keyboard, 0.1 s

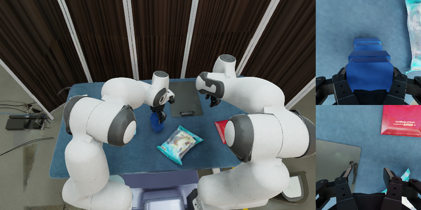R 313 889 631, 0 100 0, 27 0 -96, 50. L 6 985 570, -5 98 -18, 56 -12 -82, 59. Camera 1098, 1 83 56, 100 -1 0

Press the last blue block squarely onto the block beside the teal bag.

L> x40
